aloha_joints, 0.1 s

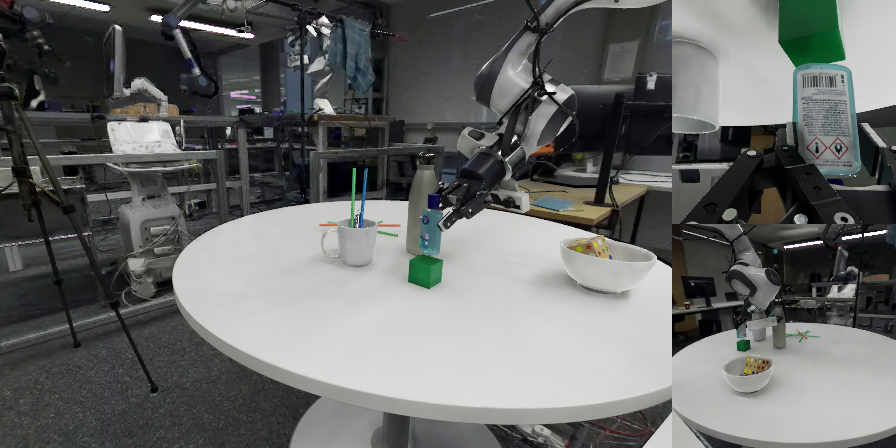R joints -31 20 25 -128 60 128 -134, 543 97 131, 12 77 -63, -99 17 1, 48. Camera 80 622 305, 81 -52 -26, -54 -84 1
[-0.546, 0.355, 0.437, -2.232, 1.055, 2.227, -2.343, 0.55]

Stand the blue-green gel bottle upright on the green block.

[-0.534, 0.391, 0.434, -2.224, 1.060, 2.277, -2.361, 0.10]
